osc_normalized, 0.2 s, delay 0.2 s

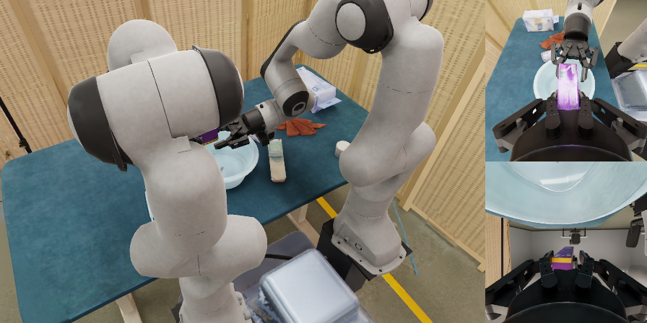R 407 13 182, 15 96 -22, -99 15 -1, 56. L 417 76 210, -1 -59 -81, -100 1 1, 37. Camera -351 362 942, 60 -35 -72, -51 -86 0

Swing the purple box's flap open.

[0.003, -0.061, 0.043, 0.000, 0.000, 0.000, -0.32, 0.000, 0.000, 0.000, 0.000, 0.000, 0.000, 0.13]
